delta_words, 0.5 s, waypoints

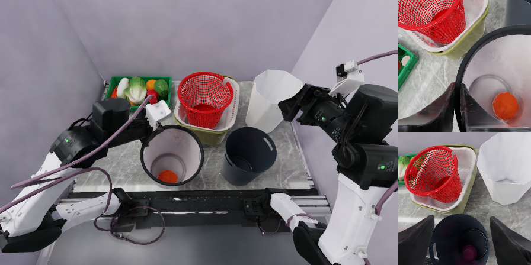R 281 399 337, -16 31 94, 97 24 8, 77. L -114 503 317, 65 49 58, 55 22 -80, 9. Camera 864, 2 86 51, 100 -2 0

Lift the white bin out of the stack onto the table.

R open 1 L right 44 down 50 away 53 tipnear 6 cw 1 tipright 11 close 9
